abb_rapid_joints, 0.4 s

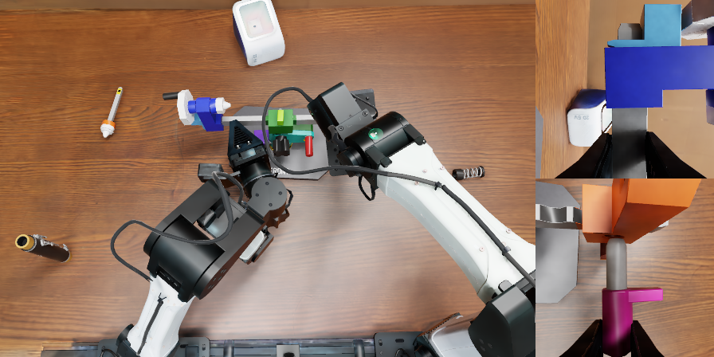R joints 30 96 79 -61 21 25, 340 -124 153, 38 -21 -90, -1 -98 22, 17. L joints -40 125 41 85 -61 -94, 407 95 109, 94 35 -1, -1 6 100, 21. Camera 49 44 896, 31 -1 -95, -2 -100 0
T_ROB_R: MoveAbsJ [29.8,95.8,78.7,-60.6,21.1,25.0], vmax, fine, tool0;
T_ROB_R: g_MoveTo 16.8;
T_ROB_L: MoveAbsJ [-40.0,125.5,40.7,84.8,-61.1,-93.6], vmax, fine, tool0;
T_ROB_L: g_MoveTo 21.4;

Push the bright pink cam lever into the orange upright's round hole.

T_ROB_R: MoveAbsJ [29.7,98.6,79.8,-61.1,21.4,25.5], vmax, fine, tool0;
T_ROB_R: g_MoveTo 0.0;
T_ROB_L: g_MoveTo 0.0;
